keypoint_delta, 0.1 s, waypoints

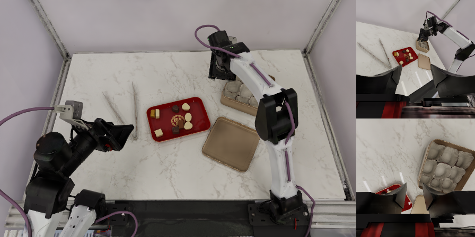R 149 835 668, 9 85 53, 99 -1 -16, 47. L -186 647 354, 50 14 85, 78 -51 -38, 87. Camera 955, -2 86 50, 100 3 0

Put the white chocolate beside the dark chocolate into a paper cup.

R480504486447501467444502524 L499498500502498498503498501
